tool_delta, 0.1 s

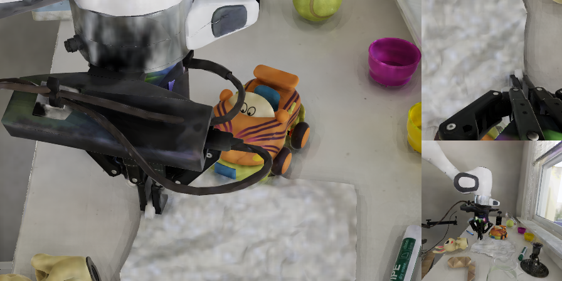R -52 445 406, 1 100 0, -97 1 24, 9. Camera 470, 0 68 73, 100 0 0

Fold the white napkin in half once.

R502458430501499500491
